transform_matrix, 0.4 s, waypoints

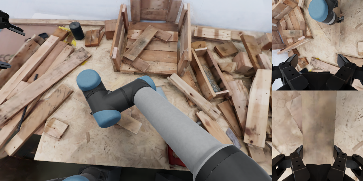R 346 223 111, -2 -2 -100, -93 36 1, 60. L 348 387 521, 38 -27 -89, -83 34 -45, 85. Camera 142 37 817, 42 7 -90, 16 -99 0
right matrix: -0.360 -0.933 -0.022 0.346 -0.933 0.360 -0.017 0.223 0.024 0.014 -1.000 0.111; gripper: 0.060
left matrix: -0.421 -0.825 0.377 0.348 -0.902 0.338 -0.268 0.387 0.094 -0.453 -0.886 0.521; gripper: 0.085

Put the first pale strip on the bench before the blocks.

right matrix: -0.457 -0.889 -0.041 0.261 -0.889 0.457 0.002 0.274 0.017 0.037 -0.999 0.173; gripper: 0.020
left matrix: -0.420 -0.825 0.377 0.348 -0.903 0.337 -0.269 0.387 0.095 -0.453 -0.886 0.521
